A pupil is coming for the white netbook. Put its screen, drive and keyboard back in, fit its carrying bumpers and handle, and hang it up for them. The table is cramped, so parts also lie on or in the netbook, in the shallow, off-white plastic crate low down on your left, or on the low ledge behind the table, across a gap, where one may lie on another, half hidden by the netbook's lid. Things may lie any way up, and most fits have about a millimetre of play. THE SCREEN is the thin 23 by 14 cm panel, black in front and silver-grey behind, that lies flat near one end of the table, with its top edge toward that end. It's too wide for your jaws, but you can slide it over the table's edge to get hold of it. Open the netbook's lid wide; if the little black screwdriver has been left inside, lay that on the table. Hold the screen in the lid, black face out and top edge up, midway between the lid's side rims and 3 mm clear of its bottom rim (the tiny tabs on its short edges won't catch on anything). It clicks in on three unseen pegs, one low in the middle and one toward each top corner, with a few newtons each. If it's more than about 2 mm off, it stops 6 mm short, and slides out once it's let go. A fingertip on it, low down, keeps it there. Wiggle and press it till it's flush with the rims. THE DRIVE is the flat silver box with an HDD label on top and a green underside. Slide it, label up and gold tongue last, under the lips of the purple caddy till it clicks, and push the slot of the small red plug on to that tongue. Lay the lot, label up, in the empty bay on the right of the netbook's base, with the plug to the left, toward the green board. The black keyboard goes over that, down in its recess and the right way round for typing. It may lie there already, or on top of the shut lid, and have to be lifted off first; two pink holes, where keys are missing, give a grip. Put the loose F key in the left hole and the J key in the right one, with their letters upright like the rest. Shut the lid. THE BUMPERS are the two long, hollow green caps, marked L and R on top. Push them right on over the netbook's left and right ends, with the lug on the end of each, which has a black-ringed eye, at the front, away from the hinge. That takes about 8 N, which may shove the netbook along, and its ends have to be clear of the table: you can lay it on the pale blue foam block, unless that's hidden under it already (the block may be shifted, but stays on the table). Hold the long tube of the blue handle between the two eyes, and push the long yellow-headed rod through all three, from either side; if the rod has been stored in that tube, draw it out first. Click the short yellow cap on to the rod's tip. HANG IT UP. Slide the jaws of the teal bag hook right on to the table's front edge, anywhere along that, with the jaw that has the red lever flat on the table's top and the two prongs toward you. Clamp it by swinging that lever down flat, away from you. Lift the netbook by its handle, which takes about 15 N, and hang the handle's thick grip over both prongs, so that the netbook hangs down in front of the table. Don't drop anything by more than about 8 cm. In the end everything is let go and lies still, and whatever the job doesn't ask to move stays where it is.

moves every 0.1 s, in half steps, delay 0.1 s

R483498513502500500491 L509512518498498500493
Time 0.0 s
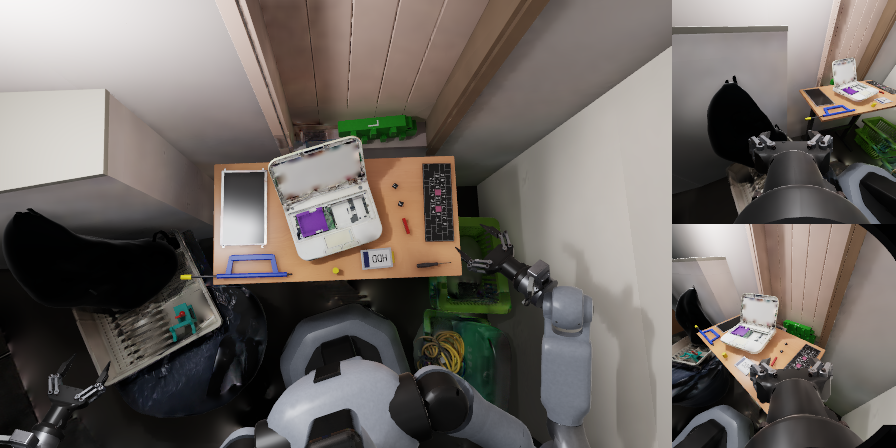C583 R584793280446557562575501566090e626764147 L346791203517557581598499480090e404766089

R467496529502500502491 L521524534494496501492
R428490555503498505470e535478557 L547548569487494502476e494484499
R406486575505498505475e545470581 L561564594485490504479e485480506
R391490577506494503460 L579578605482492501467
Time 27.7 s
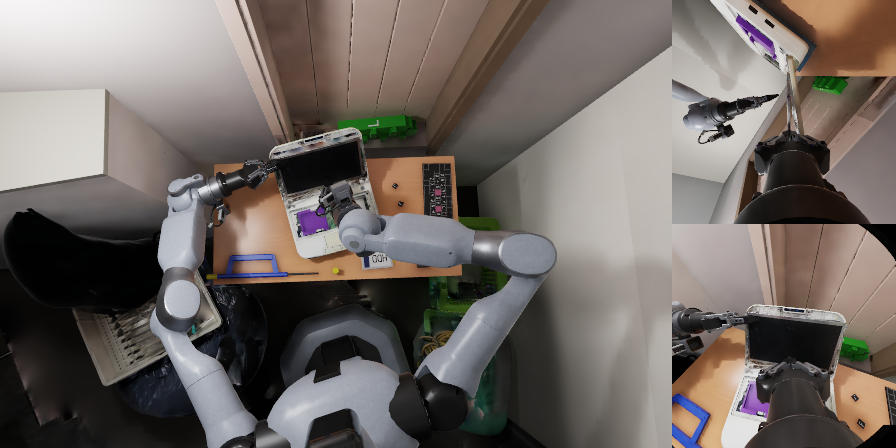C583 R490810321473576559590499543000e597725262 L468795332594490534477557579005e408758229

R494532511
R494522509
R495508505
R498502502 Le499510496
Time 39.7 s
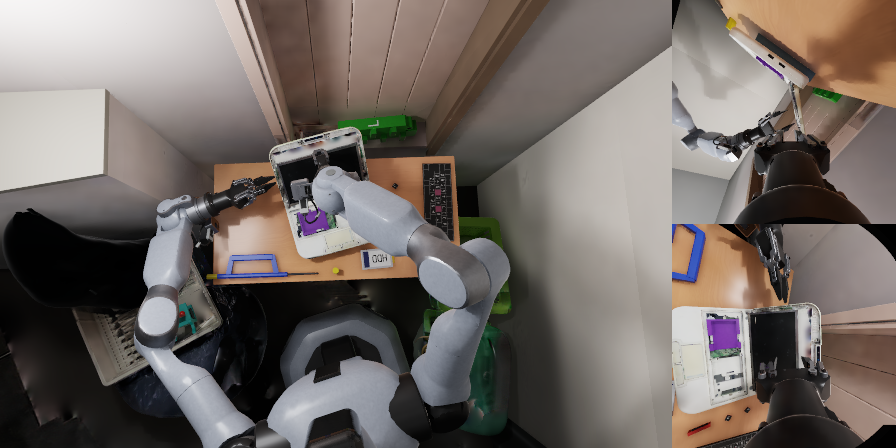C583 R488804331485587546477451584060e555683252 L457802319593488534478556580026e396762219

hold
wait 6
R500504502
R497506504
R497510504
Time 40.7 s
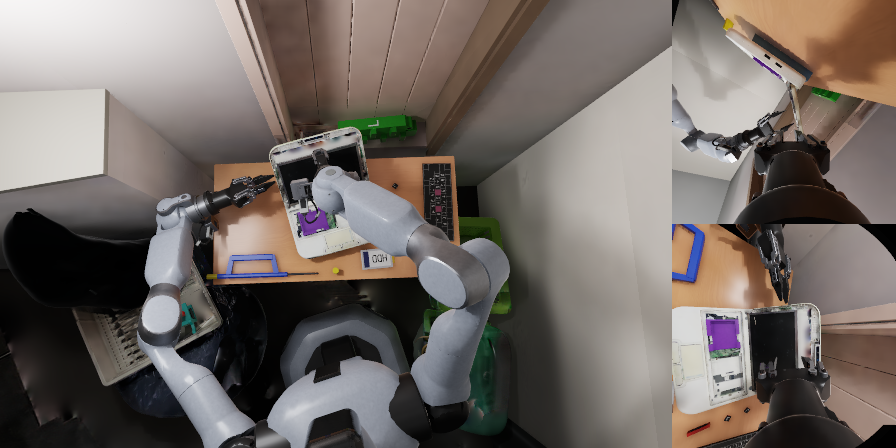C583 R488804332485587546477451584060e555683252 L457802320593488534478556580026e397763220

R500510502
R500510502498500498500
R499510504
R497510504
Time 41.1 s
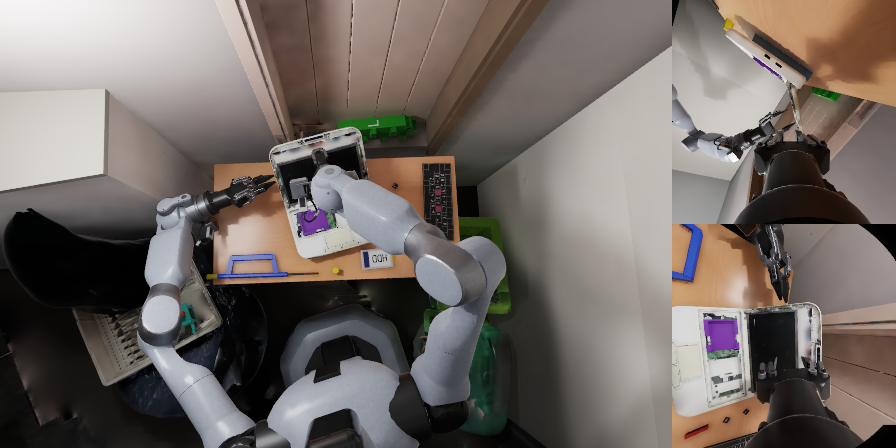C583 R488805333485587546477451584060e554684253 L457802320593488534478556580026e397763220

R500510502
R500508502
R500508502
R500508502
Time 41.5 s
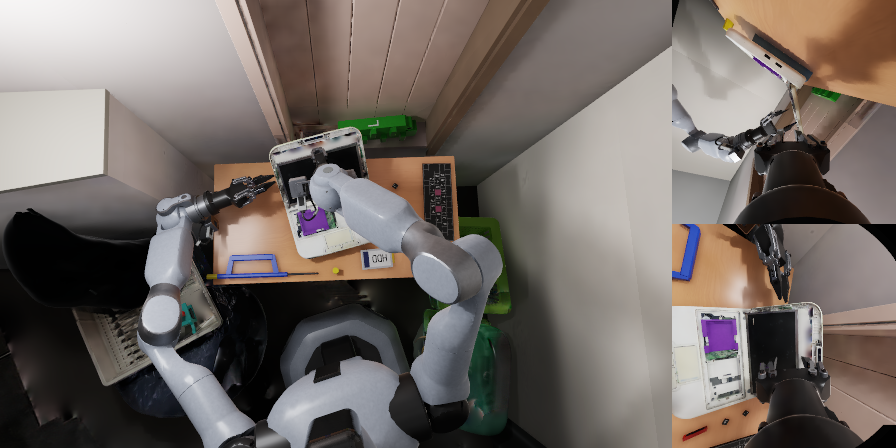C583 R487806333486588546477452585060e553684254 L457802320593488534478556580026e397763220

R500508502
R499506504
R499506504
R501506504
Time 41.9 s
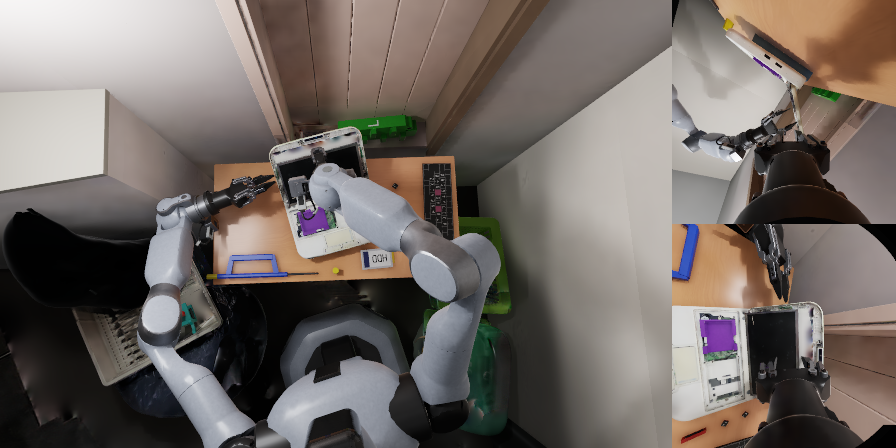C583 R487807334486588546477452585060e552685255 L457802320593488534478556580026e397763220

R501508504
R502506502
R500500500
R500500500
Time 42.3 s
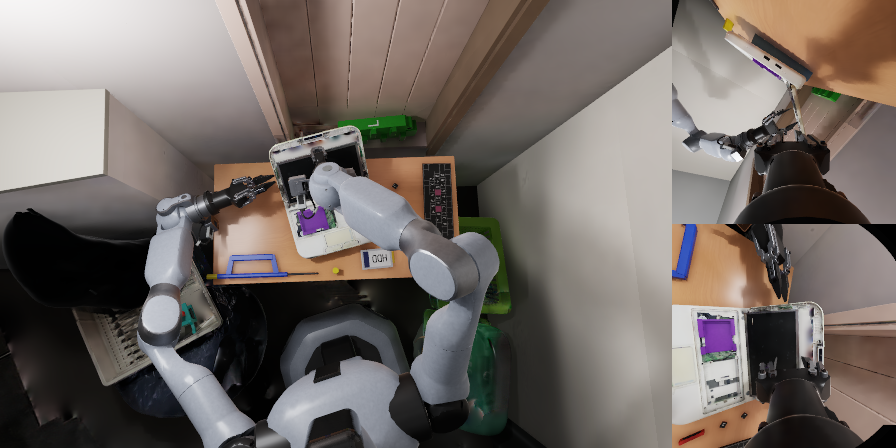C583 R487808334486588546477452585060e552686255 L457802320593488534478556580026e397763220

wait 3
R503504496
R503506492
R504510489
R506510487
R506510487
R506510487
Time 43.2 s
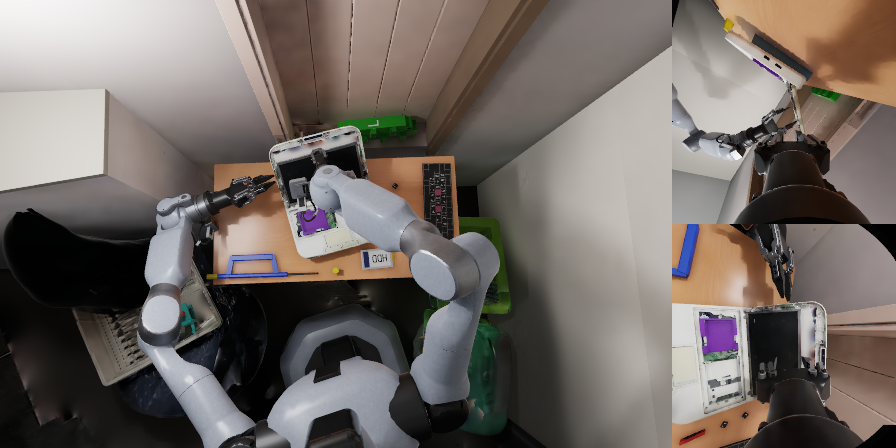C583 R487809333486587546477451584060e552686255 L457802320593488534478556580026e397763220

R504504487504500501500
R505498485510500502500
R505494483513500504500
R503494482513500504500
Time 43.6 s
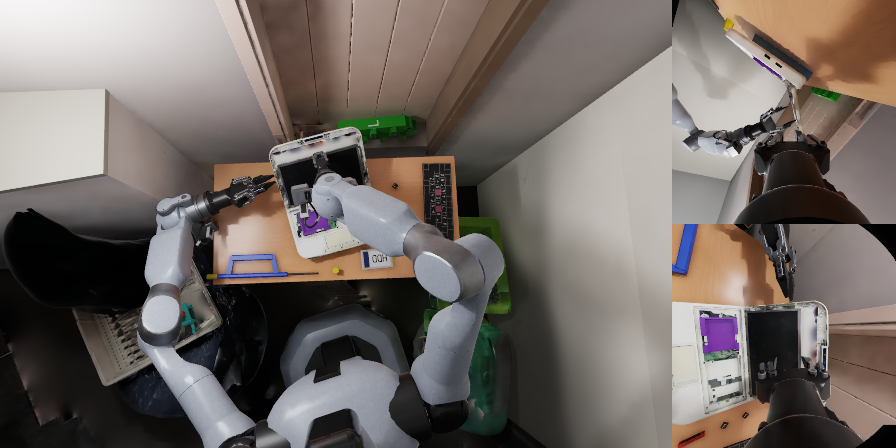C583 R488808332485584551477446581060e554685254 L457802320593488534478556580026e397763220

R503496480511500504500e504486487
R503494480511500504500e498484486
R507494483514500502500
R505496483513498504500
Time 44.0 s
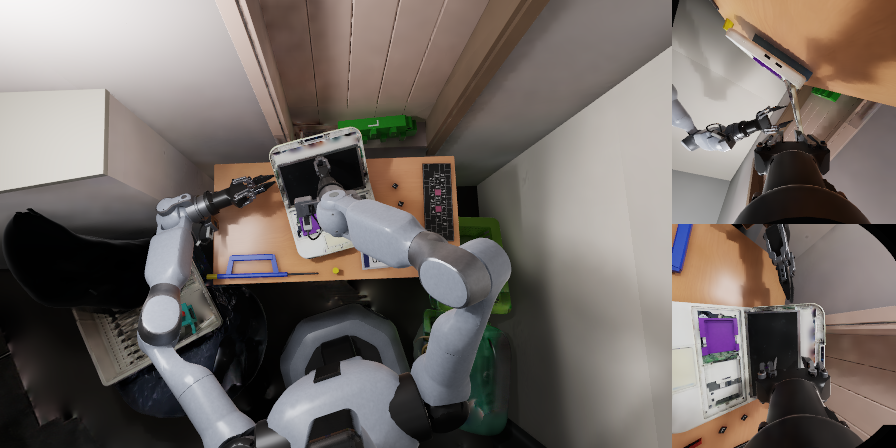C583 R489806330482578560479437575060e556683252 L457802320593488534478556580026e397763220

R505498481511500504500
R505496481511500504500e493490491
R502500486508500501500e487490492
R503504492
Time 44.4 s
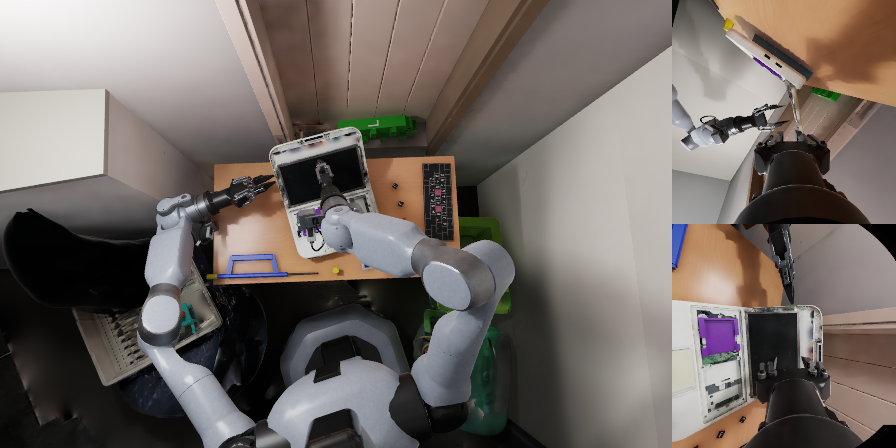C583 R489805328480572567481430569060e556682251 L457802320593488534478556580026e397763220

R503502496
R501502496
R501502496
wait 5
R489500502486500498500
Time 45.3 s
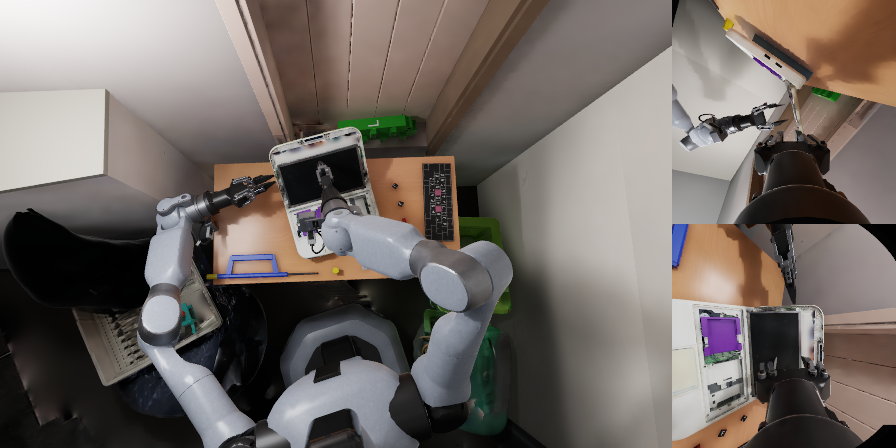C583 R489805327480571567481430569060e555681251 L457802320593488534478556580026e397763220

R477502504475500494500
R466488519475500494500
R467488517475500494500
R467490517475500494500
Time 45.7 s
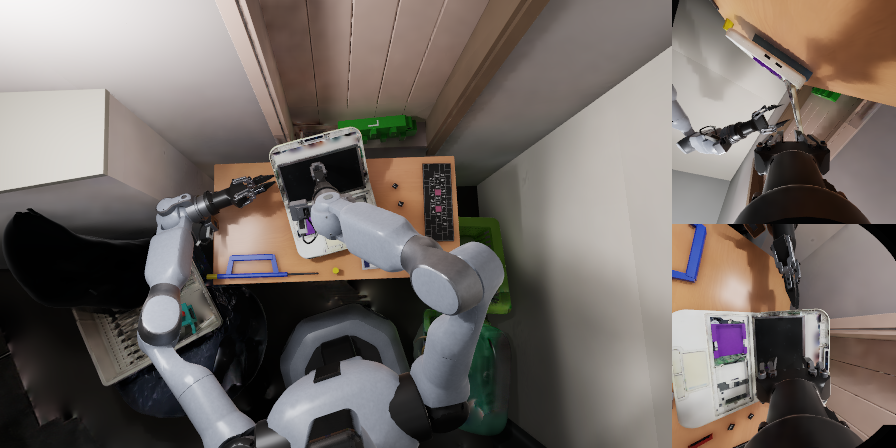C583 R486807326485583553478445580060e551681250 L457802320593488534478556580026e397763220

R467492517473500493500
R472498520478500496500
R478500525486500498500e485530526
R491510519492500497500e500528526
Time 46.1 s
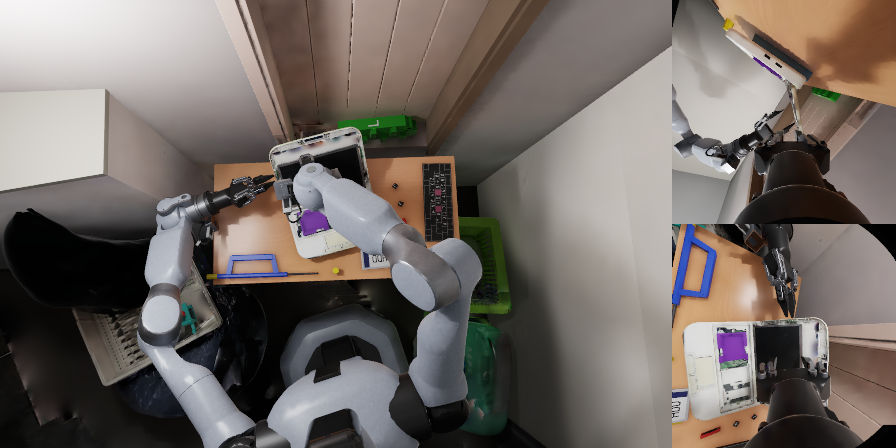C583 R480807328489593536475462589060e544684253 L457802320593488534478556580026e397763220

R491510517
R498508510
R501502506
hold
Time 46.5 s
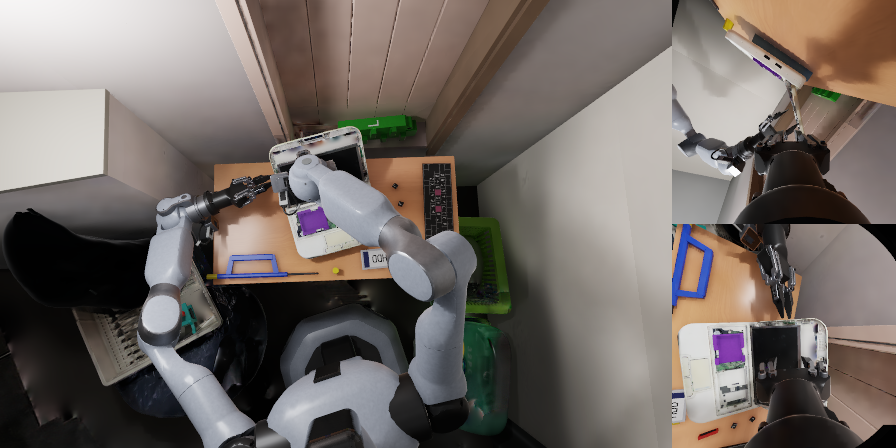C583 R479808330489593535475463590060e543687255 L457802320593488534478556580026e397763220

hold
R502502498
R503506496
R503508494
R503506494
R503508492e513506506
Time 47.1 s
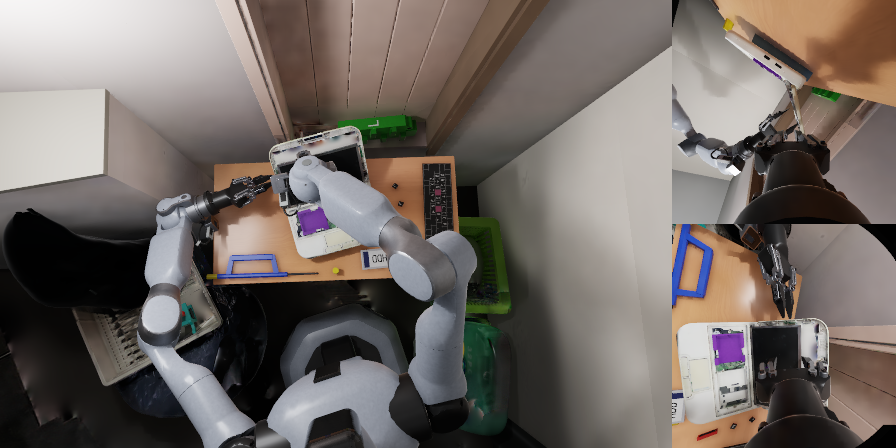C583 R479809329489593536475463589060e543687256 L457802320593488534478556580026e397763220

R503508492e515506507
R504510490
R503508492
R500500500
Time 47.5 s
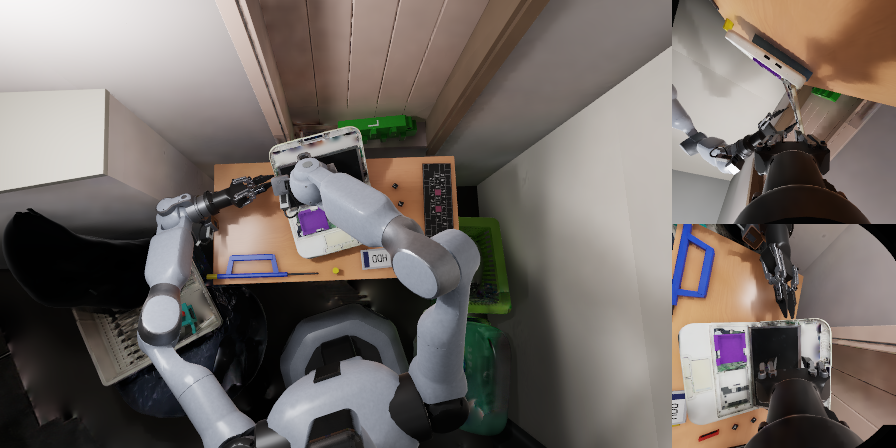C583 R479810328489593535475463589060e545688256 L457802320593488534478556580026e397763220

R500500500
hold
hold
hold
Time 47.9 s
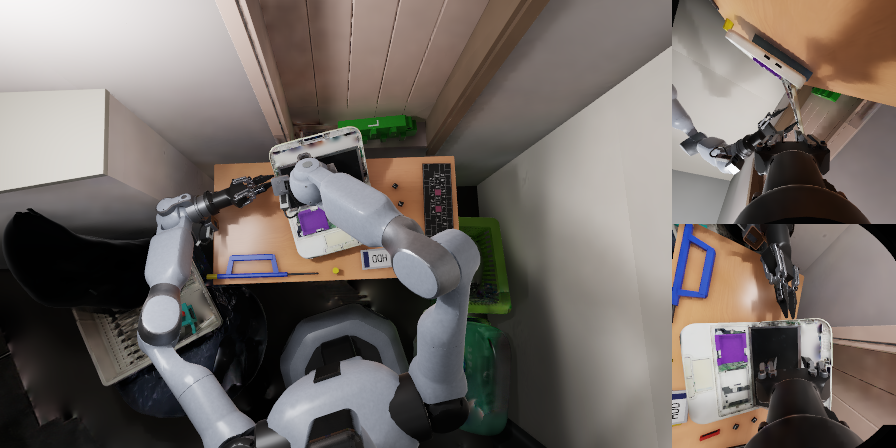C583 R479810328489593535475463590060e545688256 L457802320593488534478556580026e397763220

R500504498
R503506496
R503508492
R504510490
R504510490
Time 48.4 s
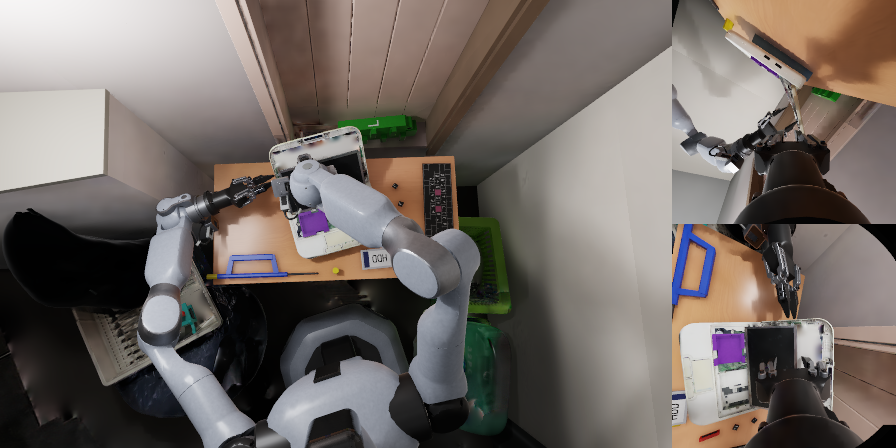C583 R479810327489593536475463589060e545688257 L457802320593488534478556580026e397763220

R503510492
R503510492
R504510490
R506510491
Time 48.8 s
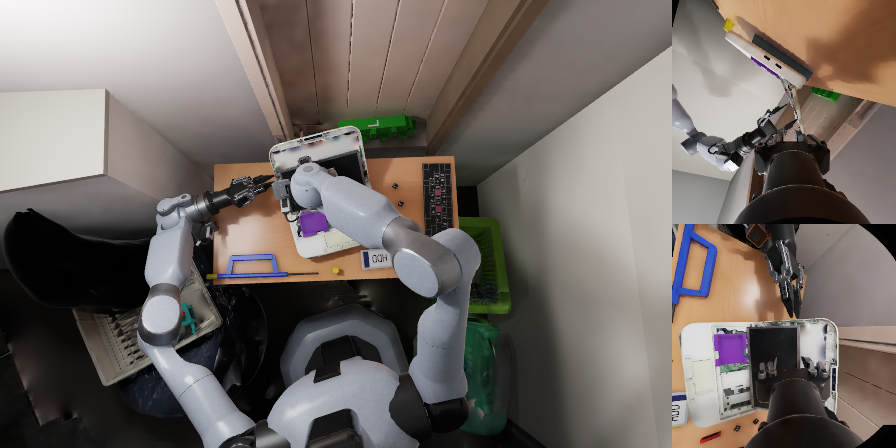C583 R479812326489593536475463589060e545688257 L457802320593488534478556580026e397763220

R506510491
R504510490
R504510490
R503508492
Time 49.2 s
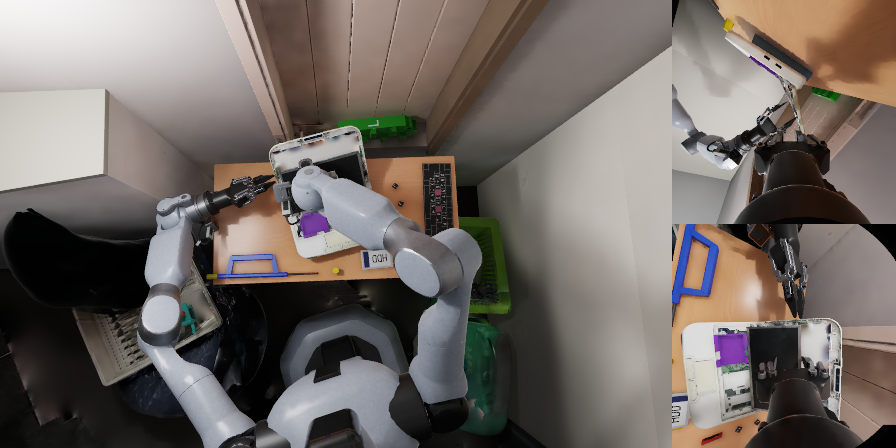C583 R480813325489593536475462589060e546688257 L457802320593488534478556580026e397763220

R503506492
R503506492
R503506494
R503506494
R503506494
R503506494
R500500500500500500500
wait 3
R501500494504500501500 L501504494496500497500
R504498490508500501500 L502508488494498497500
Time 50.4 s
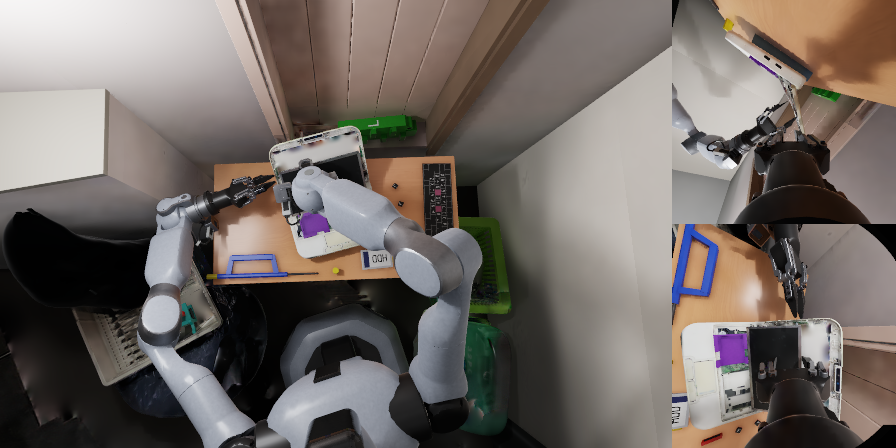C583 R480813325489592537475461589061e547688257 L457802320593488534479556580026e397763219

R504494487511500504500 L503510484492498499500
R504490487513500504500 L503508482492500499500
R503488484513500504500 L505504485494500497500
R503488484513500504500e501478482 L503508484494500497500
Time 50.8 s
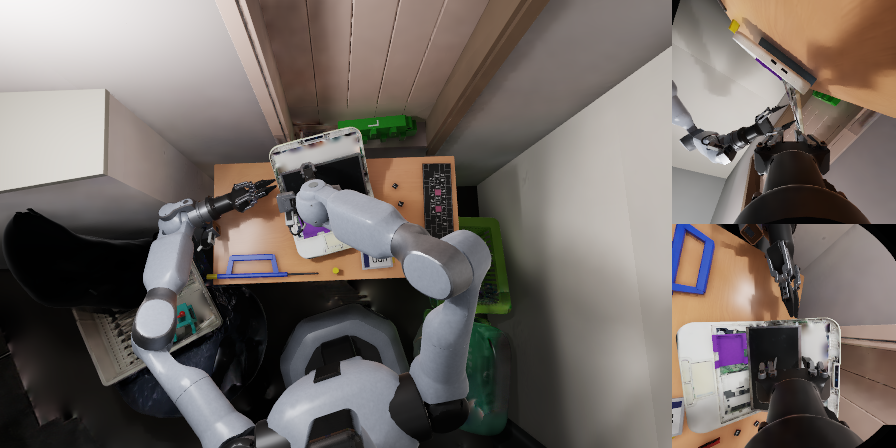C583 R481811324486587546477452584061e549686255 L458804317593488535479560577026e394762217

R503488482513498504500e496476479 L503508484494500499500
R505490483514498502500 L503510484492500499500
R505492485514500502500 L502504490
R505492485514500502500
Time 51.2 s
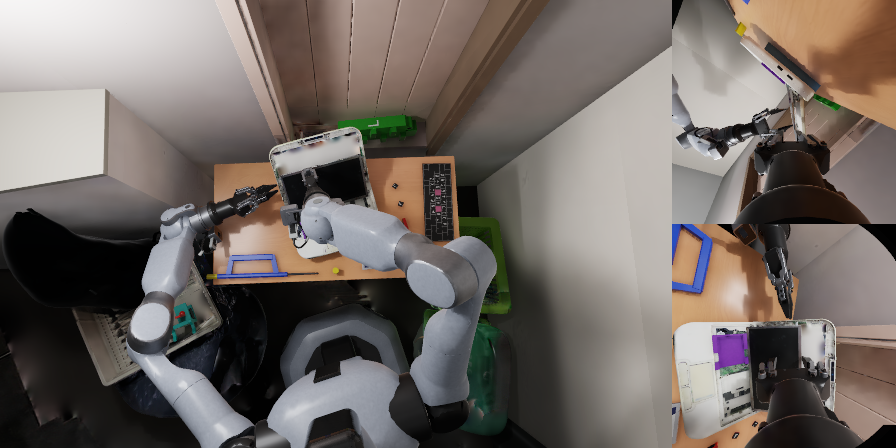C583 R481809322484582554478443579061e550683253 L459806314593488535479563575026e392761215

R503492482513498504500
R503492480513498504500e491484484 Le503488507
R502496486508500501500e484484485 Le503488507
R501500492
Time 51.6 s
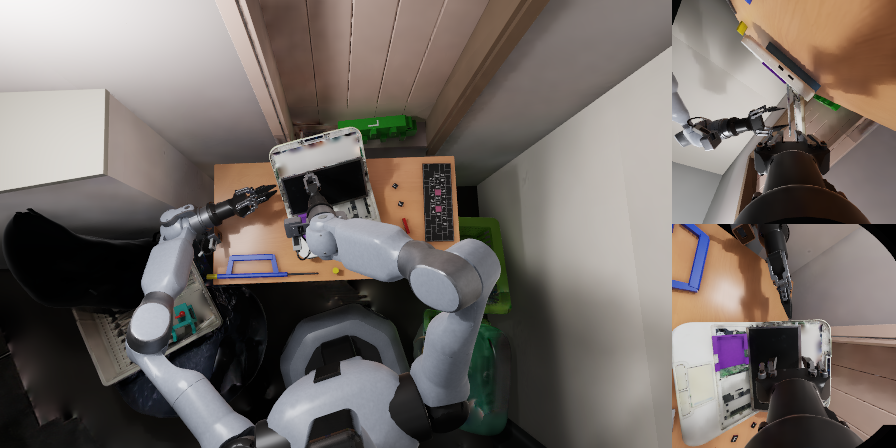C583 R481807320481576562480435573061e551682251 L458806314593488536479564574026e392761216

R501502496
R501502496
R501502494
R501502496
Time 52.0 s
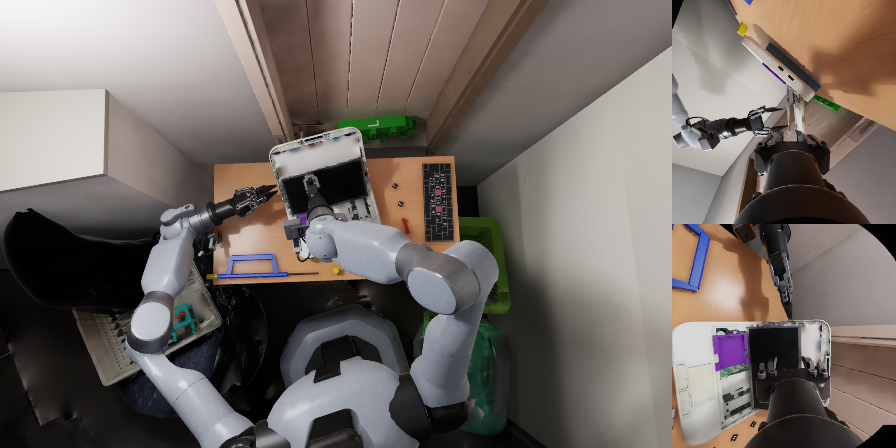C583 R481807320481575563480434573061e550681251 L458806314593489536479564574026e392760216

R501502496
R501502496
R501502496 L513496504498498500494
L529492509496498499494
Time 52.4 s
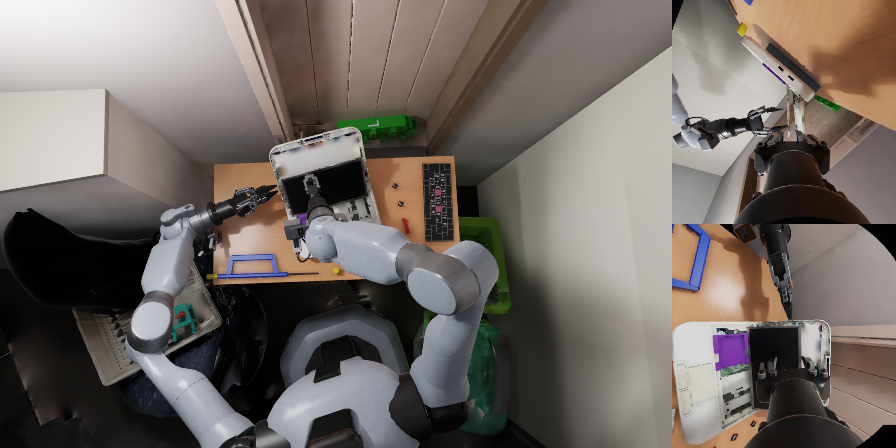C583 R482807319482575563480434573061e550681251 L459806315592489536479564574025e393760216

L540490513
L542492515
L540492515
L534492514
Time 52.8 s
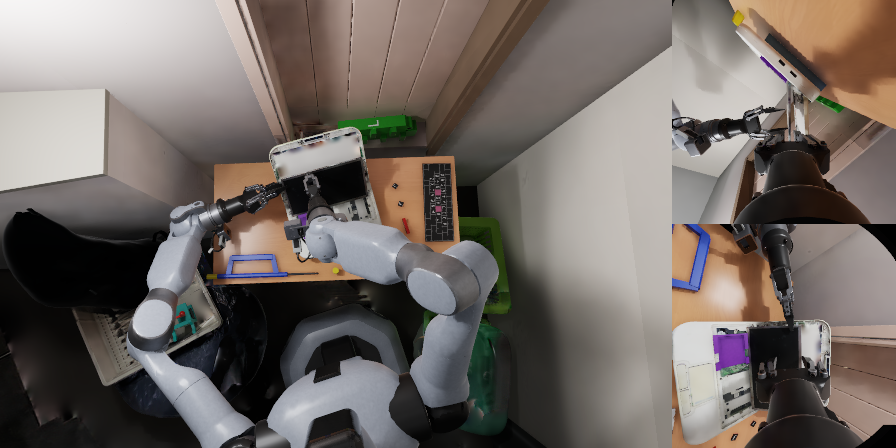C583 R482807319482575563480434573061e550681251 L466805317592489537479565573021e394759218

L523494510
L515496505
L503498505500500498480
L501500506500500498480e510496512
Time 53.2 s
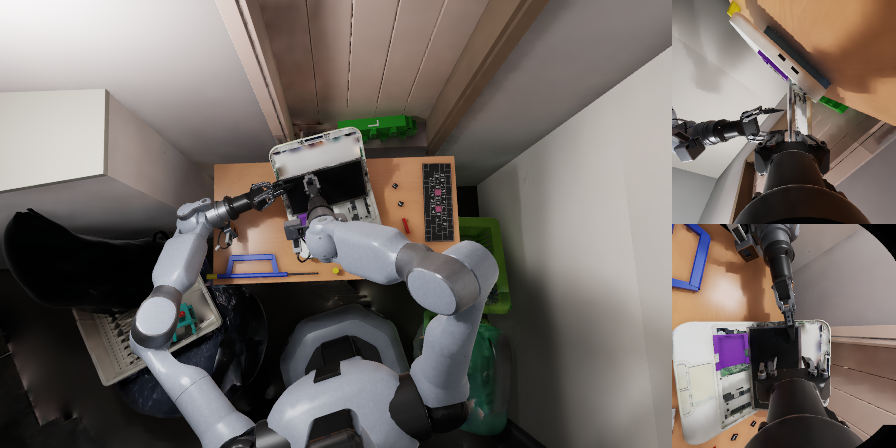C583 R482807319482575563480434573061e550681251 L470804318593489536479565573017e395758219

L499502504500500500489e509494510
hold
hold
hold
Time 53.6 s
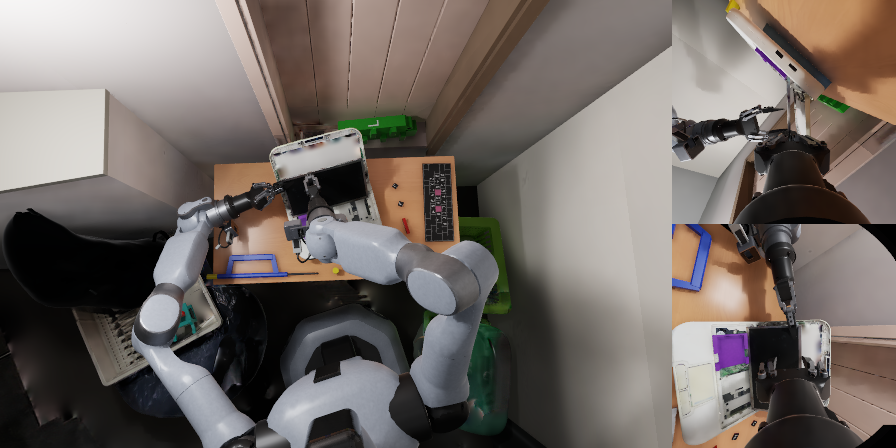C583 R482807319482576563480435573061e550681250 L471804319593489536480565573005e397758221

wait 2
R500486500
R500472498
R508458489499510508494
R512448490497518518494
R513462498493530529486e540484482
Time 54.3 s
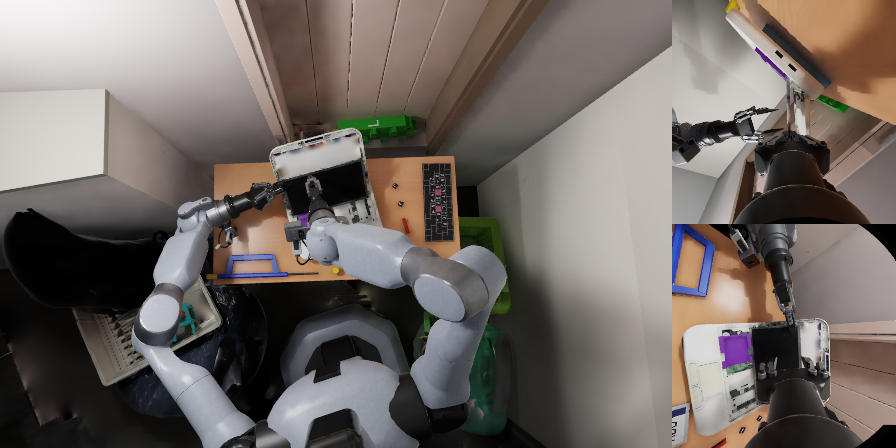C583 R484802315482578560488437577057e554678248 L471804319593489536479565573005e397758221

R515482509492542537489e536498494
R520490514489544539484
R520494512487544540489
R516492513489546541483 L496490510
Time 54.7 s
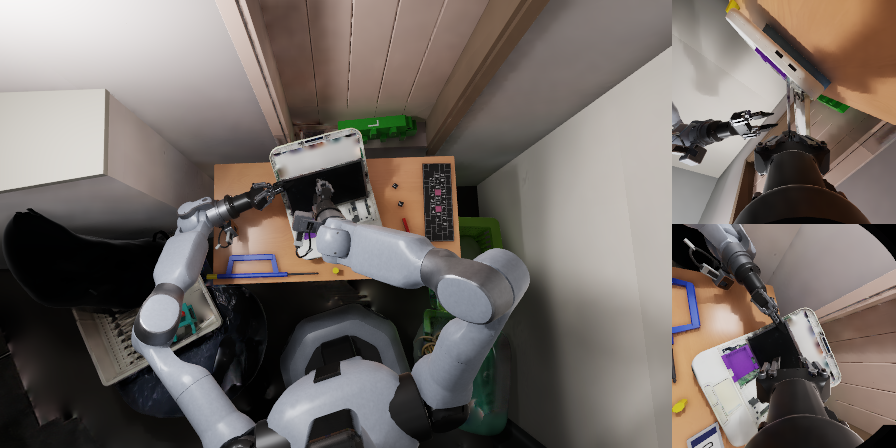C583 R486801314479578559524446581042e562679248 L471804319593489536479565573005e397758221

R516494511489546539488e544516505 L495480519
R518494511487544538483e548518504 L494470525
R522494514487544538489 L496468526504500501497
R522496514487546538484 L495466532510500502497
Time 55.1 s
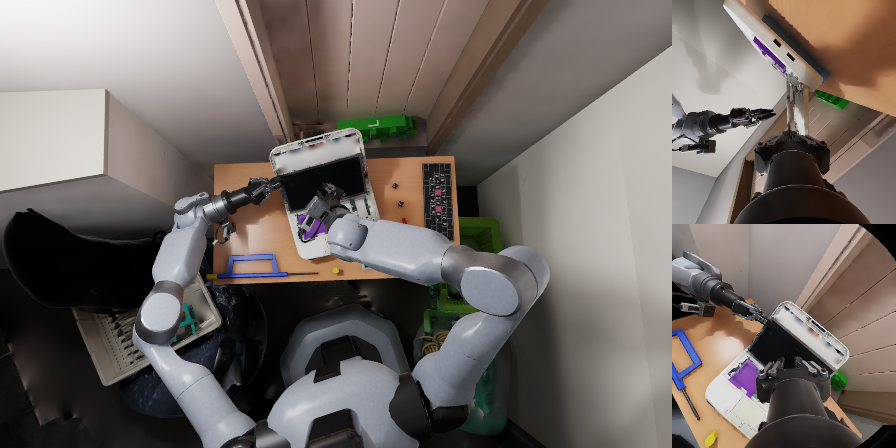C583 R489802315475578557566470569020e574684250 L469800323593489536479565573005e399757223

R521496510487546538489 L496464536514502502497
R519496509490538533490 L496474536514502502497
R517496509493532527500 L494488534510500504497
R512496510495522519493e543536507 L495502517
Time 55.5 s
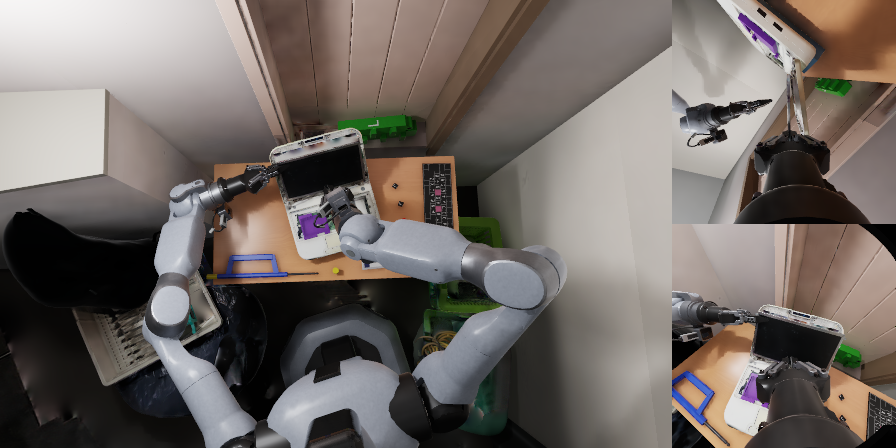C583 R492802315472577557586493551005e583689251 L468795329593488534479558578005e403758226

R510496510496514511500e537534508 L497500506
R509496510499508504500
R504494511 L503502496
R504494511 L503502496
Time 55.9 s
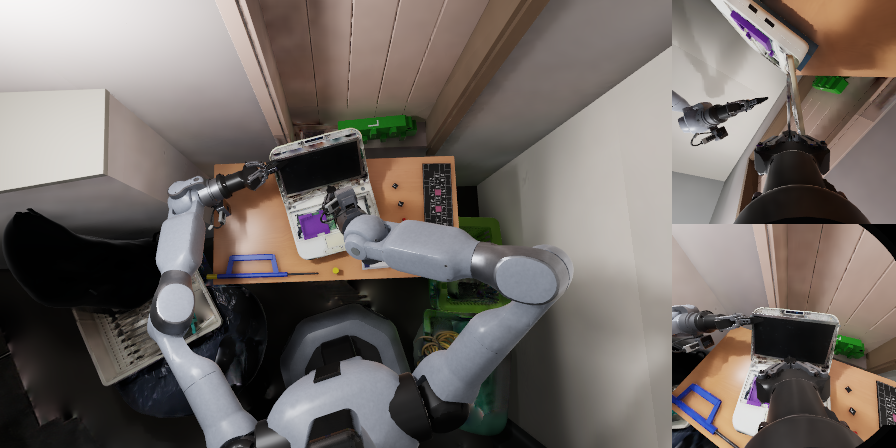C583 R493802315471577557590501544000e588694252 L467795331593489535477557579005e405759227

R504494511 L502502498
R504492511
R505494509
R503496507
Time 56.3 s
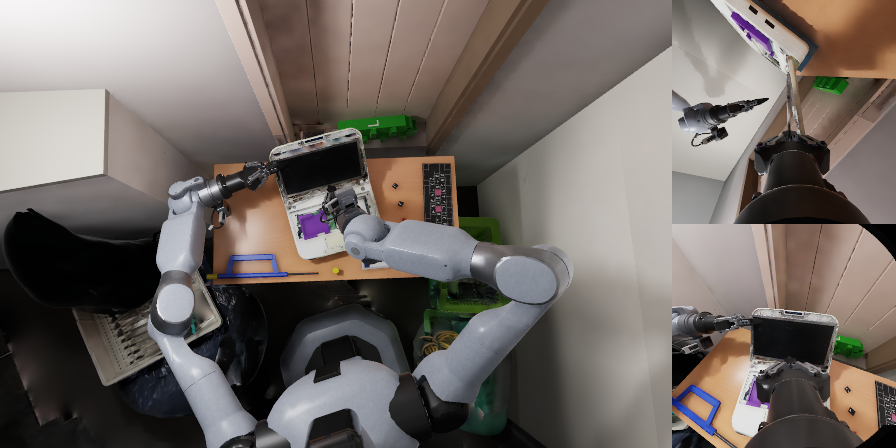C583 R493802315472577558590500544000e588694252 L467795331593489535478557579005e405759227

R501496504
hold
hold
hold
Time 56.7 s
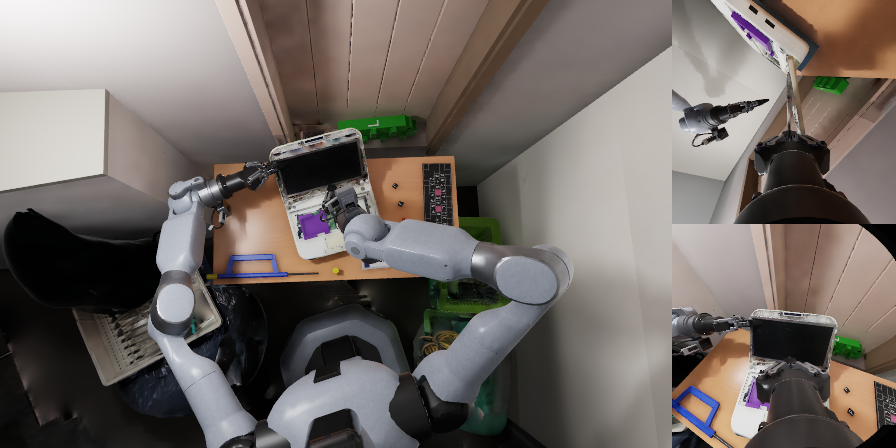C583 R493801316472577558590500543000e588694252 L468795331593488535478557579005e405760227

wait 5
R500508502 L500502502
R497514506 L499506504
R492528513 L499508506
R489538516e489532529 L497508508502500500497
R489546518e490540533 L497504506
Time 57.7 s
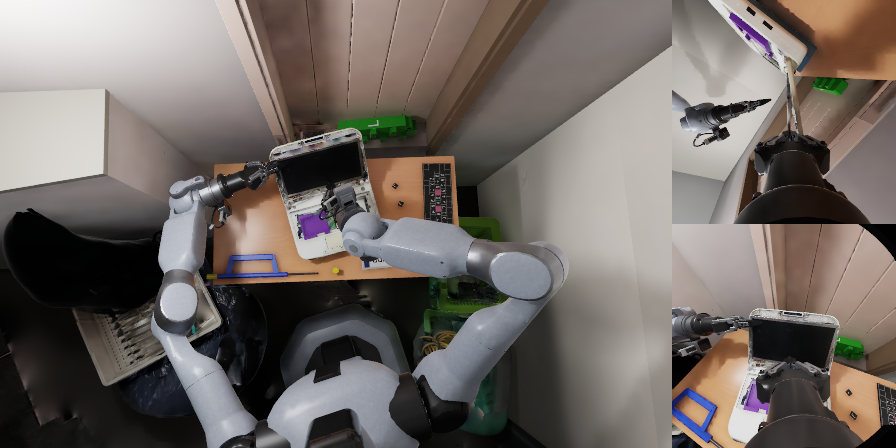C583 R492806318472576558590499544000e586696255 L468796331593488534479557579005e407761228

R489546518 L497502504
R491538517 L497502504
R489530514 L497502504
R494522509 L495500503
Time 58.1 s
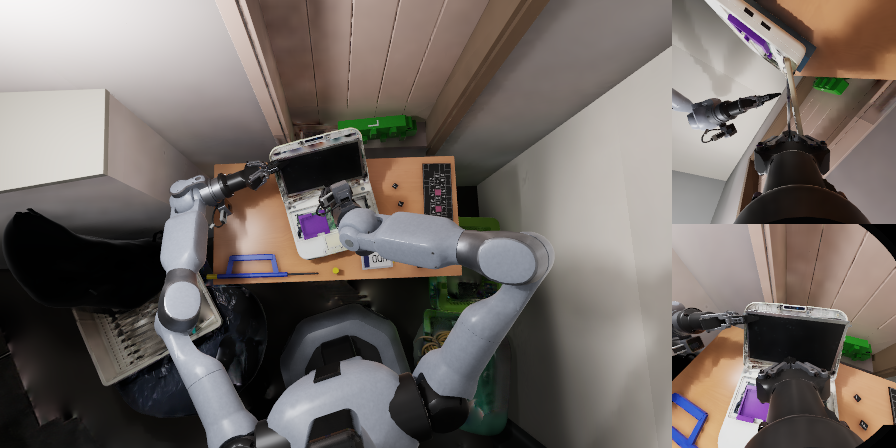C583 R490812322472577558590500543000e584701259 L468796331593488534479557580005e408762228

R495516505
R498508502
R498504500e506510503
Re506508503
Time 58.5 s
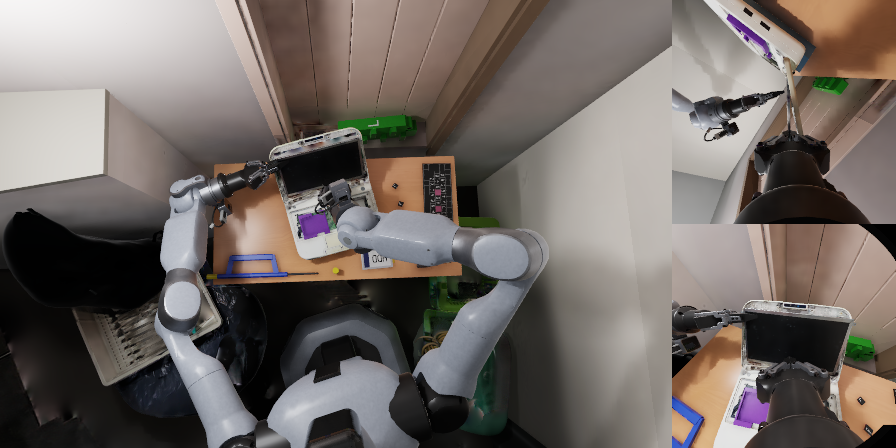C583 R490815323472576558590500543000e582702261 L468796331593488534478557579005e408762228

hold
hold
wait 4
R500504502
R497506506
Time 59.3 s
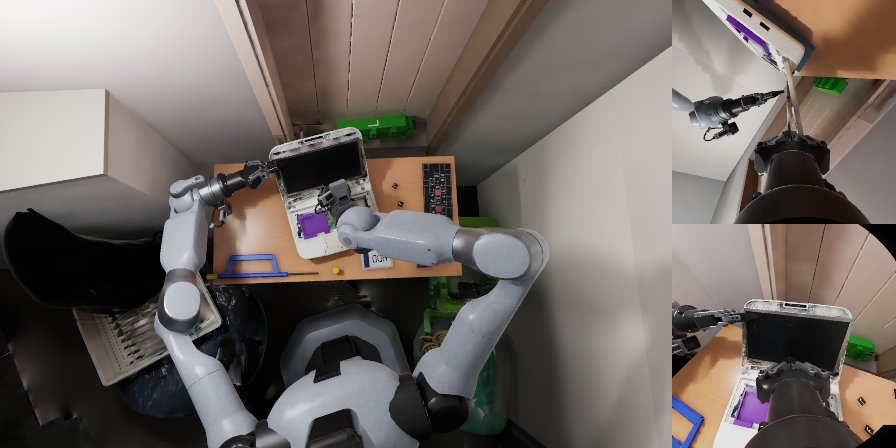C583 R490815323472577558590500543000e583703261 L468796332593488534478557579005e408762228

R497506508
R495506505
R497504504
R497502504 L500502500
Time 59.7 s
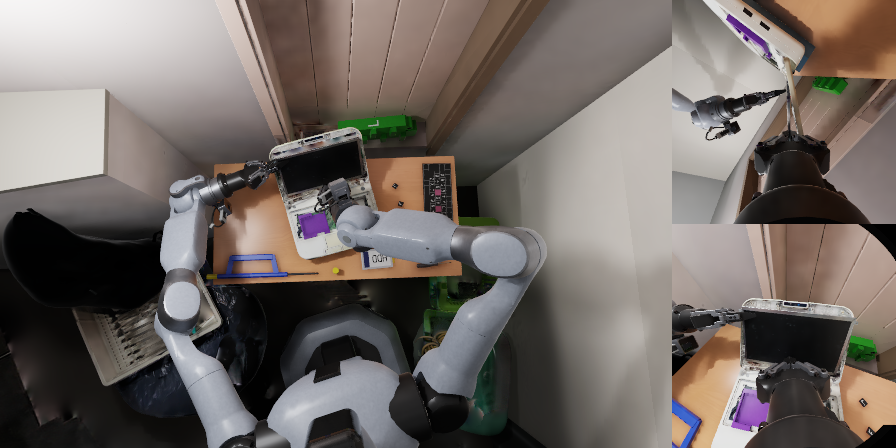C583 R489817324472577558590500543000e582704262 L467796332593488534478557579005e408762228

R497502504 L500502502
R497502504
R498502502 L502504500
R497502504 L502506500
